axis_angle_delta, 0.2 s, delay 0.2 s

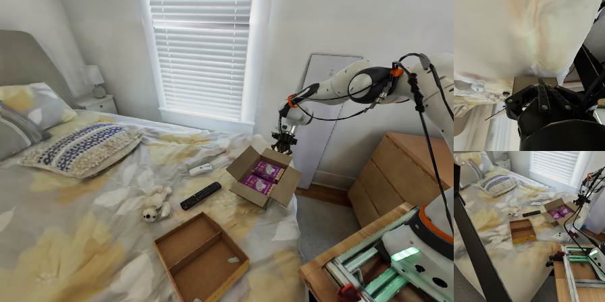R 596 10 42, -37 57 -73, -84 -54 1, 0. Camera 26 615 624, 74 -36 -56, -42 -91 4

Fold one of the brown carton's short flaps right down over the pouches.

position: -0.5 0.7 7.6; rotation: 0.01 -0.50 -0.87 1.5
